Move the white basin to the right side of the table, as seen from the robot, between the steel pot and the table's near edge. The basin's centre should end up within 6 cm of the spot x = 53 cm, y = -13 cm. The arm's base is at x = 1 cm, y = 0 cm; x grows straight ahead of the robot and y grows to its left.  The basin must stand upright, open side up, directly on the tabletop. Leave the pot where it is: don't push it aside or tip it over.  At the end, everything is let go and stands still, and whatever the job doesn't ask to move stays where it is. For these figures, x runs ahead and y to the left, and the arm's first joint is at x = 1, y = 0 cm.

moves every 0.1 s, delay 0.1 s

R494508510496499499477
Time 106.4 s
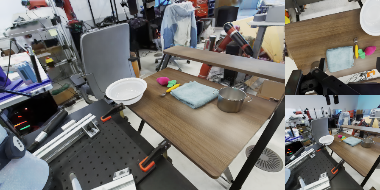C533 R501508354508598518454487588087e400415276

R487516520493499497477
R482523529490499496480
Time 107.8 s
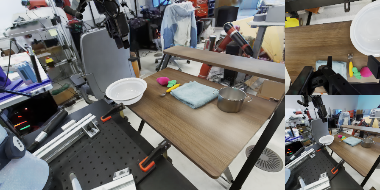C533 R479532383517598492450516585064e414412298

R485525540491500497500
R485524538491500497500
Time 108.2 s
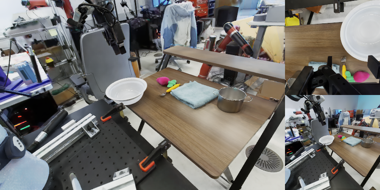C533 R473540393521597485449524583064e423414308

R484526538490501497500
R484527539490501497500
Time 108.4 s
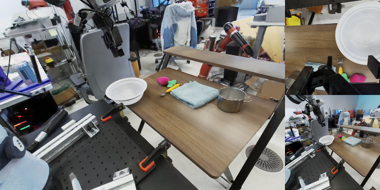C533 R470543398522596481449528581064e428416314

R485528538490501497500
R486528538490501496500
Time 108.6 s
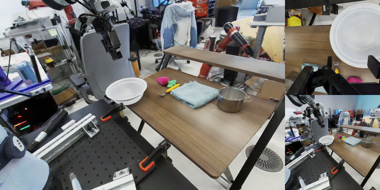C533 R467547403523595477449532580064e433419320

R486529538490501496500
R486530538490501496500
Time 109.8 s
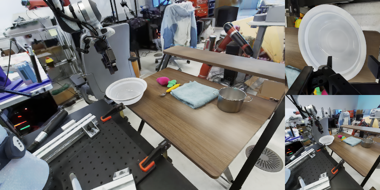C533 R454571423529587459449550570064e442445352

R503507509496500495500
R503506508496500496500
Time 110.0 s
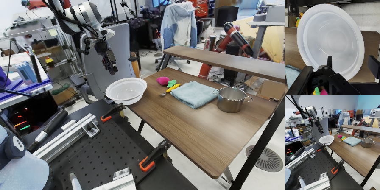C533 R454572424530586458449552569064e441447354

R504506508496500496500
R504505507496500496500
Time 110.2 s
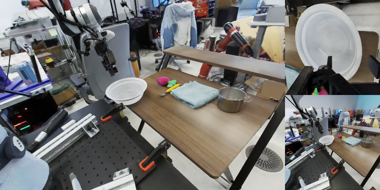C533 R453574424530585457449553568064e441449355

R505502506497500496500
R505500505498500496500
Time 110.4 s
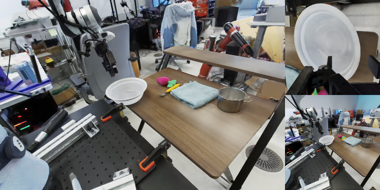C533 R453575425530584456450554568064e441451356

R506497504498500496500
R506496503498500496500
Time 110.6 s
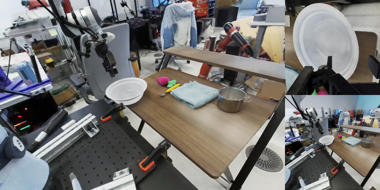C533 R453576425531584455450554567064e441452357

R506496502498500496500
R506496502499500497500
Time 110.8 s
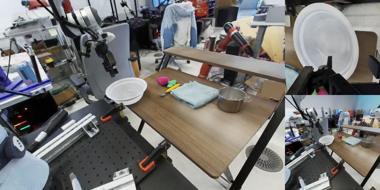C533 R453576426531584455450555567064e440452357

R504497502
R502498501
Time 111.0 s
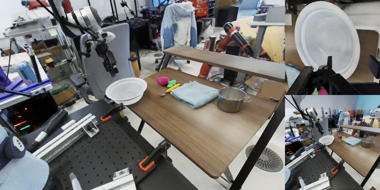C533 R454575426532583455450556567064e440452357

hold
hold
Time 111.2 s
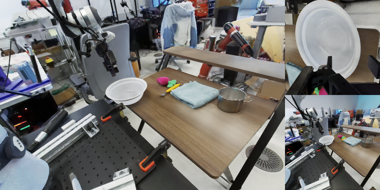C533 R454575426533583454451556567064e440452358

hold
hold
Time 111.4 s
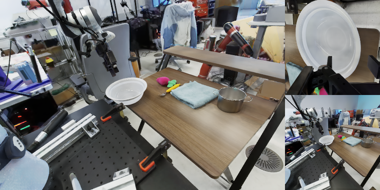C533 R454575426533583454451556567064e440453358

hold
R502514497
R504527494500501500500
R506540492
R506548493
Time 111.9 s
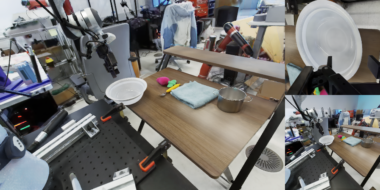C533 R455578425533582453452558566064e440454359

R505543496
R503535498
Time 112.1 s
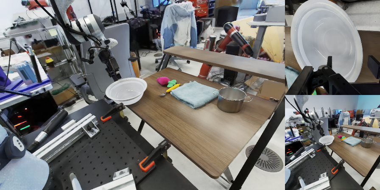C533 R457584423533581452453558566064e441457360

R501523501
R500515504
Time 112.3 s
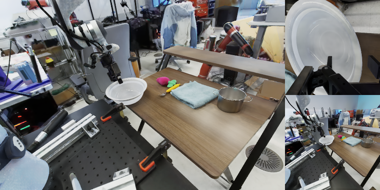C533 R457590421533581452453559566064e442460361

R499509505503499501460
R499505506503499501460
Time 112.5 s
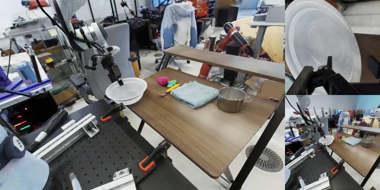C533 R458592421533581452453559566063e442461361

R498504505503500501460
R498504505503500501460
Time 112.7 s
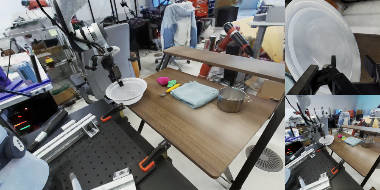C533 R458592421534581452453559566047e442461362

R498504505502500501460
R498504505502499501468
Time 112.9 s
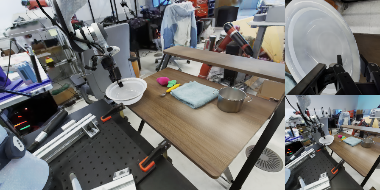C533 R458592421534581452453559566027e442461362

R499503504502500501478
R499502502501500501487
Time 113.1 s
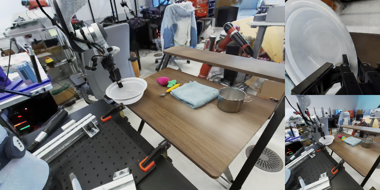C533 R457592422533582453453558566013e442461362

R500501500501500501489
R500500500500500500489
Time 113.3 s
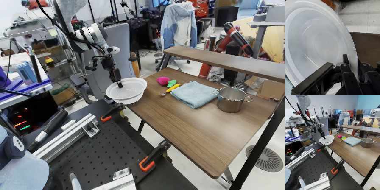C533 R457593422533582453452557567012e442461362

R500500500500500500489
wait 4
R500490499
R500481499
R506464493
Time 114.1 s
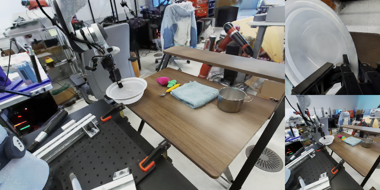C533 R457593423533582454452557567012e442461362

R512449486
R510455483
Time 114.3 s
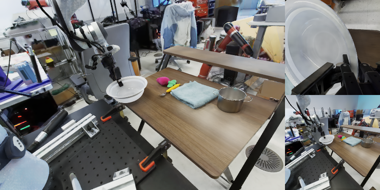C533 R458590424534582455453557568012e441459361

R506465480498500502490
R501479480497500503490
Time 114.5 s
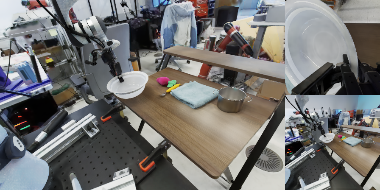C533 R461584424535583456454556569012e441455359

R497488481496500503490
R496492484496500503490
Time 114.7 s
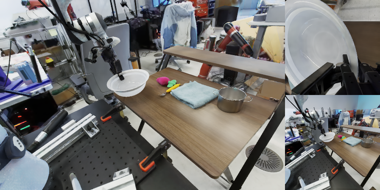C533 R461582423535583456454556569012e441453358

R496493486497500503490
R498492489497500503490
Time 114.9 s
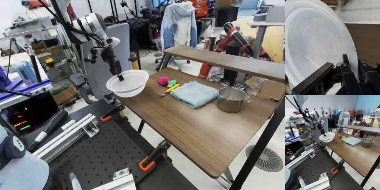C533 R461582422534583455453556568012e441452357

R499492493
R499493496
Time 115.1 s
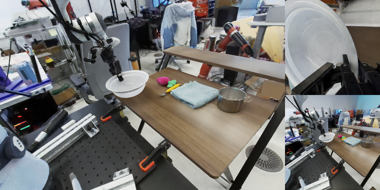C533 R461581420533583454453556568012e442451357

R498496498
R498499500
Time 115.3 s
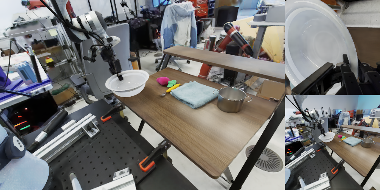C533 R461580419533582454452557567012e442451356

hold
R500502501
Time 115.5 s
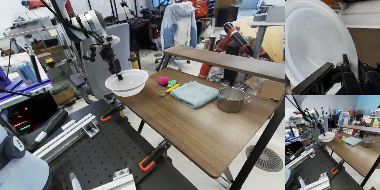C533 R460579419533582454452557567012e442450356

R500502501
R500502501
R500502501
R500502501
R500502501
R500502501
R500502501
R500502501
R501502502
R501501502
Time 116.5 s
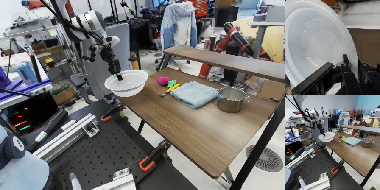C533 R460579419532582453452557567012e442450356

R501501502
R501500502
R501500502
R501500502
hold
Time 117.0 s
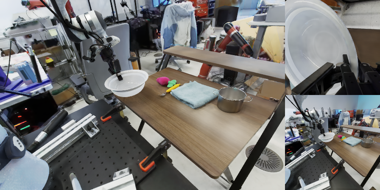C533 R460580419532582453452557567012e442451356

hold
hold
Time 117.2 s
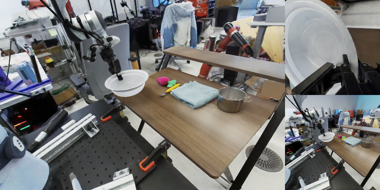C533 R460580419532582453452557567012e442451356

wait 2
R511500490
R522500480
R532500470
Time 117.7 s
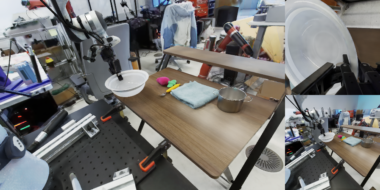C533 R461580419532582453452557567012e443451356

R537498464
R538496463503496500490
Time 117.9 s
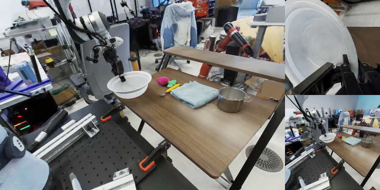C533 R466581415531581451454558567012e444450355

R538494463503495500490
R537493462503494500490
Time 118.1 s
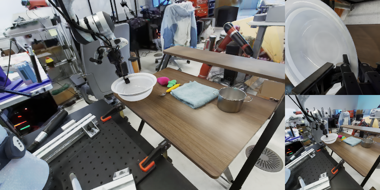C533 R471581410530582451455558568012e447449352

R535493463503495500490
R535493463503495500490
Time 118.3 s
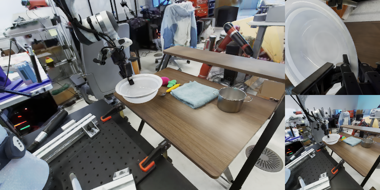C533 R477581405530582451455558568012e448446350

R535493463503494500490
R535494463503494500490
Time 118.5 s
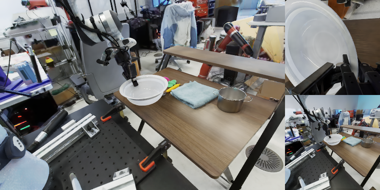C533 R482581400530582451455557568012e450444347

R535494463503494500490
R534494462503495500490
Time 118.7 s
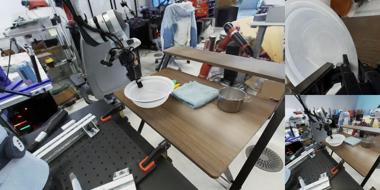C533 R488581395530582451454557568012e451442344

R533494463503495500490
R533494464503495500490
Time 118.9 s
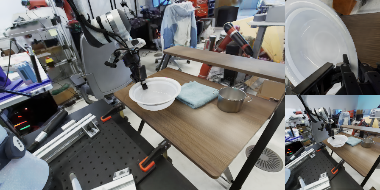C533 R494581390530582452455557569012e452440342

R533494464503494500490
R533494465503494501490
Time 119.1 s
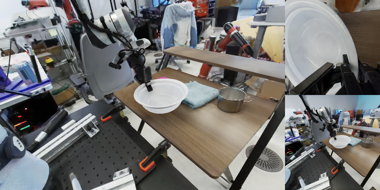C533 R499581385530582452455557569012e454439340

R533494464502494501490
R533494464502495501490
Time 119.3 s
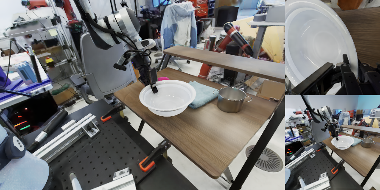C533 R505581380530582452454557569012e455438337

R532495465503495501490
R531496466503495501490
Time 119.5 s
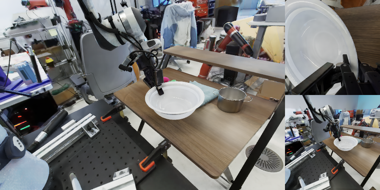C533 R510581375530582452454557569012e456437335

R531497466503494501490
R530497466503494500490
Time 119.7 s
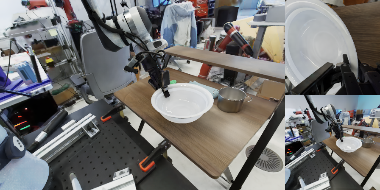C533 R516581370530583452454556569012e458437333

R529503468503495500490
R526506471502495500490
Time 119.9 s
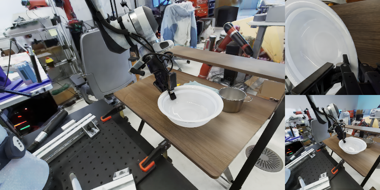C533 R521581365530583453454556569012e459436331

R518507479502495501490
R512513486502495501490
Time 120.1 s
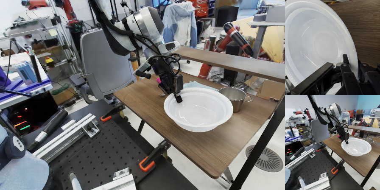C533 R525582360530583453454556569012e461436330

R507518492502495501490
R505520494502495501490
